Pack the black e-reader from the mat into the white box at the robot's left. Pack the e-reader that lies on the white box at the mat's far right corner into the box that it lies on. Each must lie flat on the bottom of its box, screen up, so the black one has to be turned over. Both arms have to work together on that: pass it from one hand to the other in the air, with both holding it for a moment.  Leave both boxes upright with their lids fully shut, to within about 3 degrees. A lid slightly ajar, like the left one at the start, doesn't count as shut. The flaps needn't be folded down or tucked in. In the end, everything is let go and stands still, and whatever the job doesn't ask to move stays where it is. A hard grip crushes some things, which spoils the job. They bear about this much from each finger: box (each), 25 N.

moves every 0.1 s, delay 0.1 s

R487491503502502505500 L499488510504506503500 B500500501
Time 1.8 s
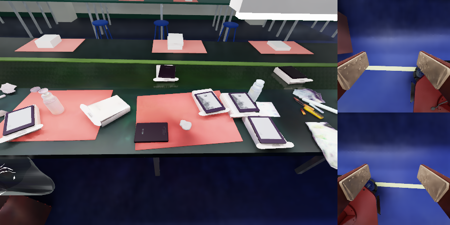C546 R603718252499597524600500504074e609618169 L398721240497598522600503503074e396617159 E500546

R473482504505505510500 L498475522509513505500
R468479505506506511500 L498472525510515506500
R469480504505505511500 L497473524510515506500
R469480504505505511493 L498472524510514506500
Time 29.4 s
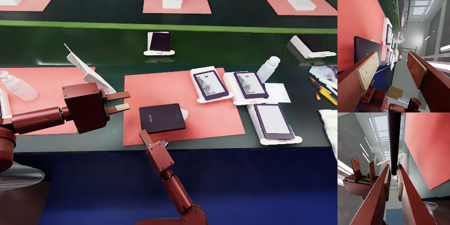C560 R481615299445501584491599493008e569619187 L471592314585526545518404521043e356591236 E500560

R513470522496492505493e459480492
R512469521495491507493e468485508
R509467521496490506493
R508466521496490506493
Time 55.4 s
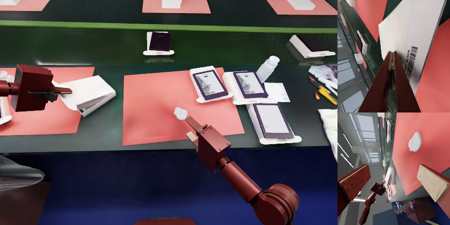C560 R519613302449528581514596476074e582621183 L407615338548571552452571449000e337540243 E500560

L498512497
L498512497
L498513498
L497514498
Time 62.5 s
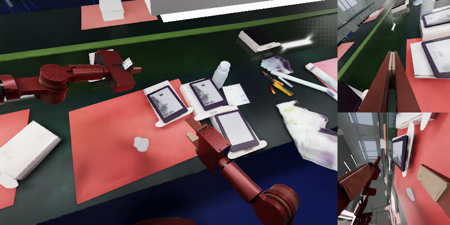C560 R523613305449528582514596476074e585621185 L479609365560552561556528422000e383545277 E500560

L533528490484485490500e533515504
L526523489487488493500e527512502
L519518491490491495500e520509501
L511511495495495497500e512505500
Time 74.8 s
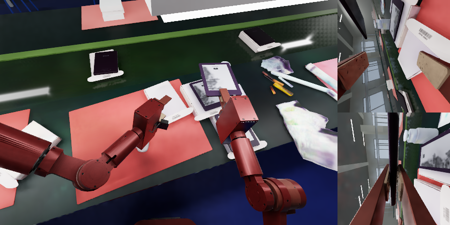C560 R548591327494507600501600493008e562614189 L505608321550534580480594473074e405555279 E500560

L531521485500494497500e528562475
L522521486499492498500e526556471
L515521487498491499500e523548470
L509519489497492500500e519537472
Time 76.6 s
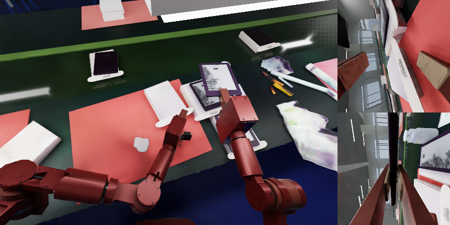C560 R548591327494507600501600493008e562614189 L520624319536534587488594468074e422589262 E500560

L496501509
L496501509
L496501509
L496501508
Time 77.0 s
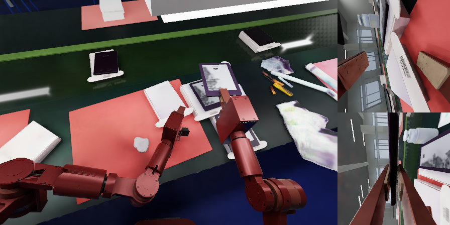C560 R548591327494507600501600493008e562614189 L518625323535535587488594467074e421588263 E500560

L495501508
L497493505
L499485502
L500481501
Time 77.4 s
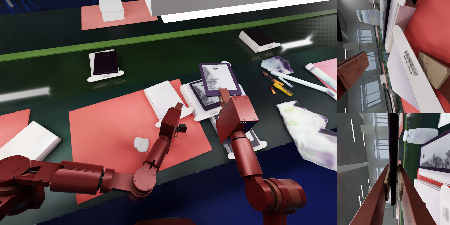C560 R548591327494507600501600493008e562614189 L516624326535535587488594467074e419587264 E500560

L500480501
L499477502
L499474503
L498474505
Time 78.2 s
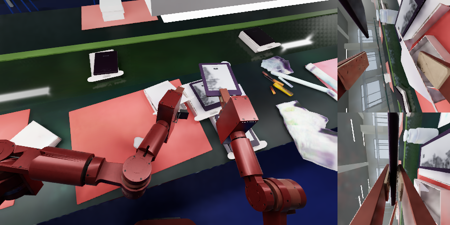C560 R548591327494507600501600493008e562614189 L515603329535535587488594467074e417578270 E500560

L494476512
L493477513
L493477515
L492479516
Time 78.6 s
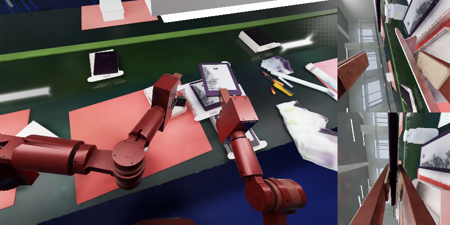C560 R548591327494507600501600493008e562614189 L511593335535535587488594467074e414572274 E500560

L491480517
L491481518
L491482519
L490484520
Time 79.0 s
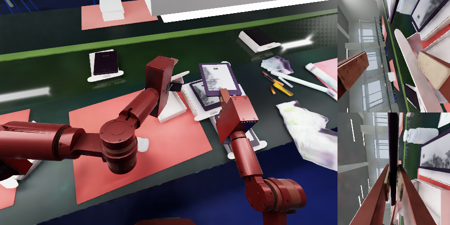C560 R548591327494507600501600493008e562614189 L508584342535535587488594467074e410566276 E500560

L489486521
L491490517
L493493513
L494494511
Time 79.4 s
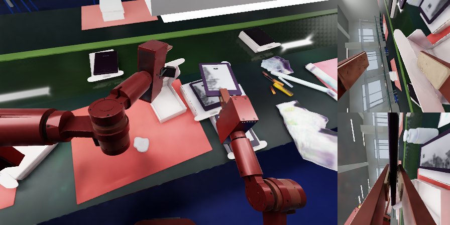C560 R548591327494507600501600493008e562614189 L504579349535535587488594467074e407561278 E500560

L495493511
L502488495
L510483478500501499500
L505487482497503497482
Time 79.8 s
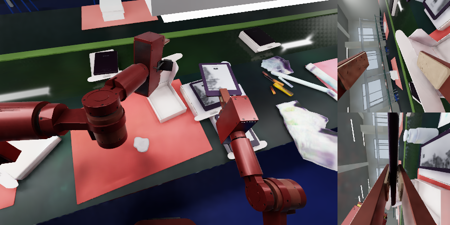C560 R548591327494507600501600493008e562614189 L503575350535535587488594467074e405559278 E500560

L497493492495504496482
L494496495495504495494
L495496495495504496500
L497498497497502498500
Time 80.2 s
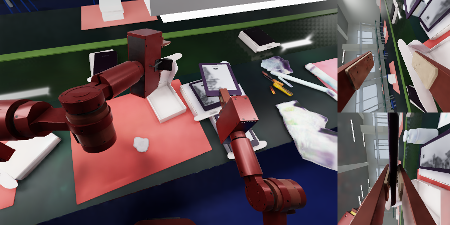C560 R548591327494507600501600493008e562614189 L503572345542538582492592462058e402558278 E500560

L496498498497502498482
L495498497496503497482
L495498498496503496494
L496499498496502497500
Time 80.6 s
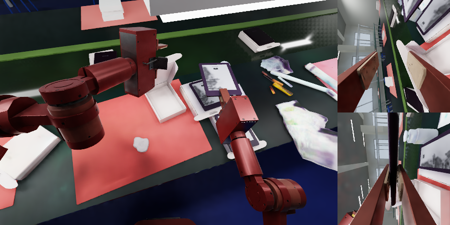C560 R548591327494507600501600493008e562614189 L501571344547540578495590457041e397558278 E500560

L496499498497502498500
L497498499498502498500
L497499499498502498500
L497499499498502498482
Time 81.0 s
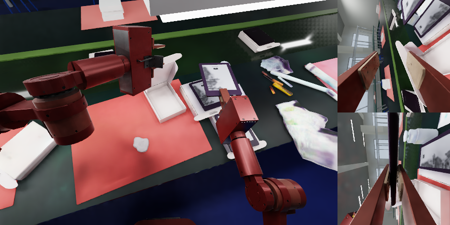C560 R548591327494507600501600493008e562614189 L499571343551542575496588453040e393557277 E500560

L497499499498501498482
L498499498498501499495
L498499499498501499500
L498499499498501499500
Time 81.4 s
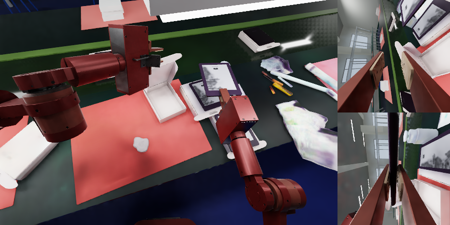C560 R548591327494507600501600493008e562614189 L498570343554543573498587451024e391557277 E500560

L498499499499502499500
L498499499499502498500
L498500499
L498500499498501499500
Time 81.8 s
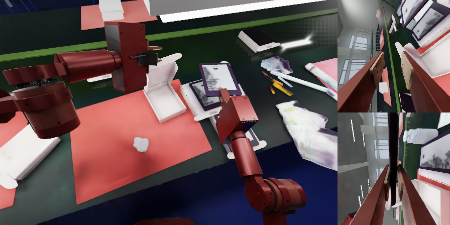C560 R548591327494507600501600493008e562614189 L497569342556543571498586449024e389557277 E500560

L498499499
L498499499498501499500
L498499499498501498500
L498499499499501498500
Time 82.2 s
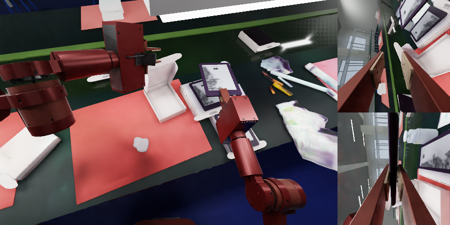C560 R548591327494507600501600493008e562614189 L497570342558544569499585447024e387557276 E500560

hold
L499500500485490485491
L500500500471480470491
L501501499468478466491
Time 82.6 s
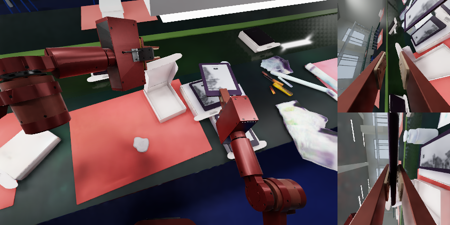C560 R548591327494507600501600493008e562614189 L496568342559544568520573435018e388561275 E500560

L501502499468478466492
L501502499468478467489
L501501499468478467491
L501501499483488482500
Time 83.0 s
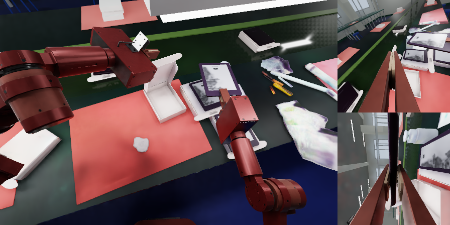C560 R548591327494507600501600493008e562614189 L496568342559545567570512430000e395573272 E500560

L501502499498498497500
hold
hold
hold
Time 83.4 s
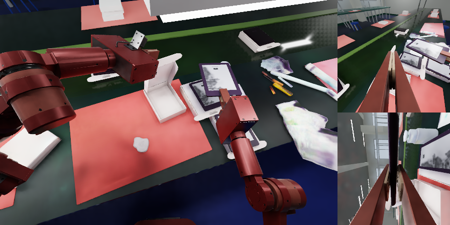C560 R548591327494507600501600493008e563614189 L496569342559544567575499434000e398578271 E500560

hold
R496504500499499499493e501501500
R487513500495495497493e502501502
R475523498491490495493e503502504
R464528494489485493493e504503506
R457530489488481491493e504503507
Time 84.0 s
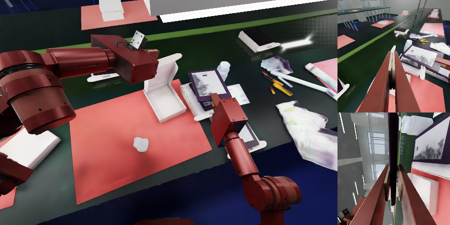C560 R540599326484517597509598484008e563615190 L496568342559544567575499434000e398578271 E500560

R455527484490480491493e503503507
R457522481492480492493e503502506
R465517483494483494493e503502505
R479509489497489497493e502501503
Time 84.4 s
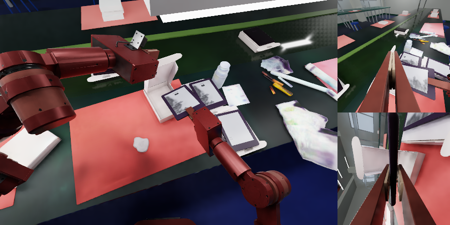C560 R522609318460533585528593477008e564616193 L496568342559544567575499434000e398578271 E500560

R493503495499496499493e501500501
hold
hold
hold
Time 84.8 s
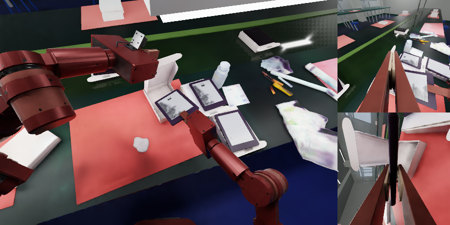C560 R518611316455536582532592477008e565616194 L496568342559544567575499434000e398578271 E500560

hold
R500504502
R500508503501499499493
R499511503e522510508
R499510504e523510509
R499510504
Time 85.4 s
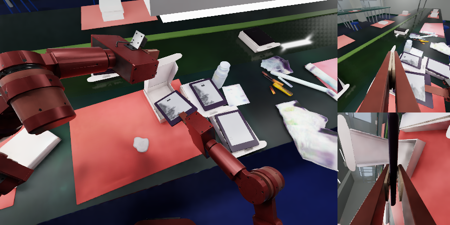C560 R518614317454535582532592478008e570618195 L496568342559544567575499434000e398578271 E500560

R499510504
R494506503
R490503502e505502507
R491505505498502505493e506503509
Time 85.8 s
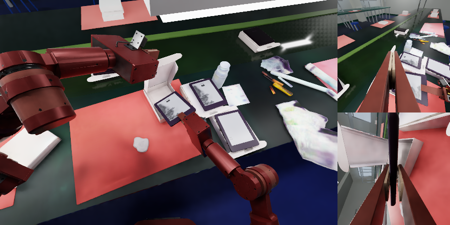C560 R516618318454535582532592478008e572619197 L496568342559544567575499434000e398578271 E500560

R496508509496504508493
R497509510495504509493
R496507510496504509493
R495506511497502506493e505502512
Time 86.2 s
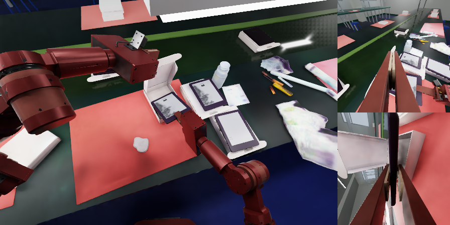C560 R514621322455535582520594471008e572619200 L496568342559544567575499434000e398578271 E500560

R495504512499501503493e509503517
R496503512
R494503512
R494503512
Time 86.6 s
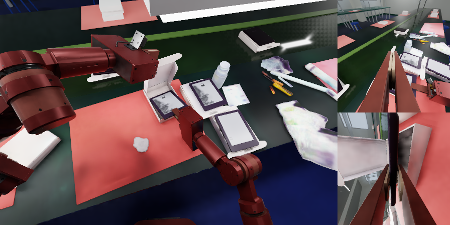C560 R512623327455535582516594469008e573620205 L496568342559544567575499434000e398578271 E500560

R495502512
R495501513e504500517
R494500513e504500518
R494500513
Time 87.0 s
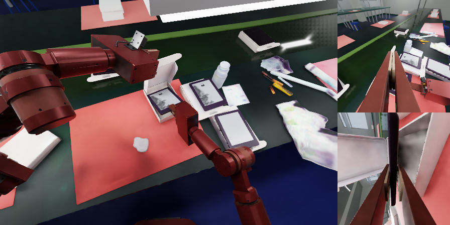C560 R509624332454535582515594469008e572619211 L496568342559544567575499434000e398578271 E500560

R494500512
R497499507500500500514
R499499502500500500508
hold
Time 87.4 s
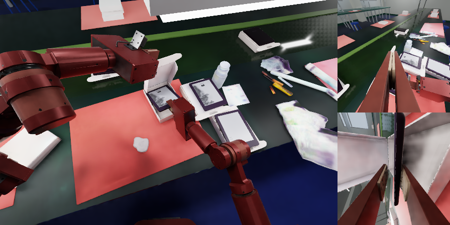C560 R507624336455535582516594469018e572618215 L496568342559544567575499434000e398578271 E500560

hold
hold
hold
hold
R500504499495500497504
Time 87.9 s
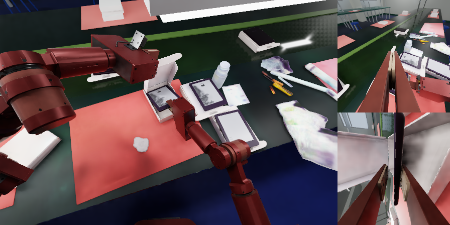C560 R507624336455535582516594469017e571618216 L496568342559544567575499434000e398578271 E500560

R500507499491500495500
R500507500490500495506
R501507500490500495505e495494516
R500506499490500495507e497494518
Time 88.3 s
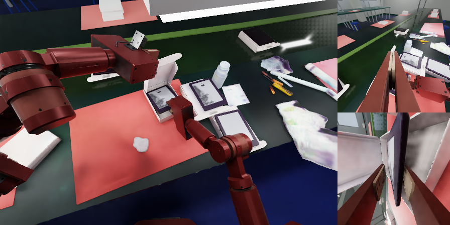C560 R507627336457548577522588457025e567616219 L496568342559544567575499434000e398578271 E500560

R500507499490500495506
R503500495495500497500
R506492490
R506491489
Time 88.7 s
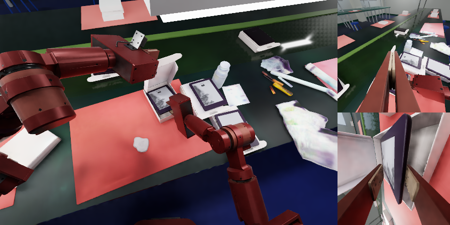C560 R508626334460557572526582449031e565614224 L496568342559544567575499434000e398578271 E500560

R506492489e508504497
R510489487501501501500e511506494
R515486487503502501500
R525481490508507502513
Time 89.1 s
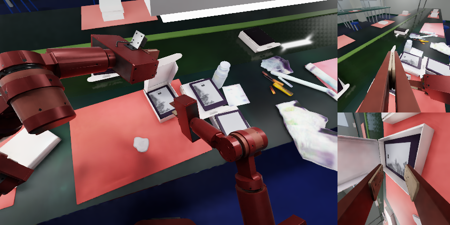C560 R512621329461556573525583450031e568616220 L496568342559544567575499434000e398578271 E500560

R534476493513511503513
R537476493514511503513
R537476494513511503510e517508472
R537476494513512503512e516506474
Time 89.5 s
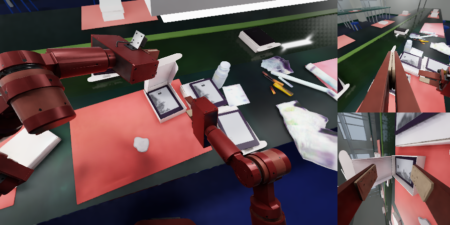C560 R526611327471539587513592463053e572619208 L496568342559544567575499434000e398578271 E500560

R537476494514512503510
R537476493514511503512
R536475493514511503511
R520487496508506502500
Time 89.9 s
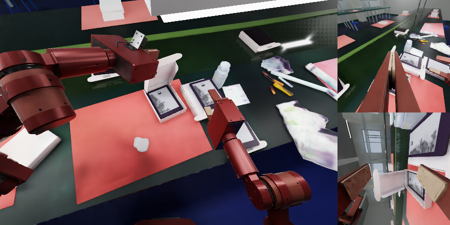C560 R542599325486518597503598483073e577621197 L496568342559544567575499434000e398578271 E500560

R505499499
hold
hold
hold
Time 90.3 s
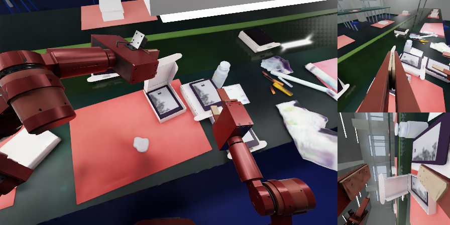C560 R545598324489514598501599486074e577620193 L496568342559544567575499434000e398577271 E500560

L501501506499500501500
L503503511498500502500
L503503512498500502500
L503503512498500501500
L503503512498500501500
